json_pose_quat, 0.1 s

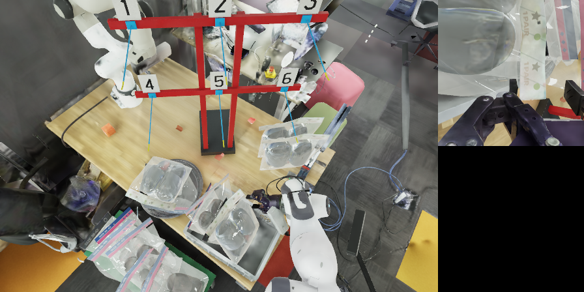R 560 -102 236, 40 68 -62, 53 38 76, 57. Camera 190 140 1439, 49 -12 -86, -22 -98 1
{"arm": {"position": [0.560, -0.102, 0.236], "rotation": [0.061, 0.350, 0.828, 0.434], "gripper": 0.057}}

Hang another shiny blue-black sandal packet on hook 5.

{"arm": {"position": [0.567, -0.093, 0.229], "rotation": [0.068, 0.351, 0.826, 0.435], "gripper": 0.056}}
